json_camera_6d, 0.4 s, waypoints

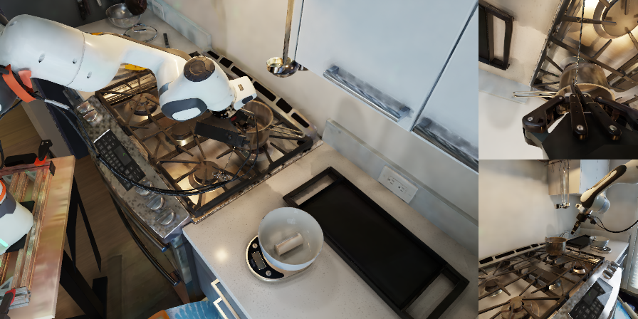R 15 -95 1074, 31 31 90, -88 -27 40, 3. Camera 940, 1 -67 -74
{"arm": {"position": [0.015, -0.095, 1.074], "rotation": [-0.367, 0.911, -0.189, -0.876, -0.271, 0.398], "gripper": 0.003}}

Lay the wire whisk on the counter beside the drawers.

{"arm": {"position": [0.037, -0.019, 1.082], "rotation": [-0.487, 0.827, -0.280, -0.842, -0.360, 0.401], "gripper": 0.000}}
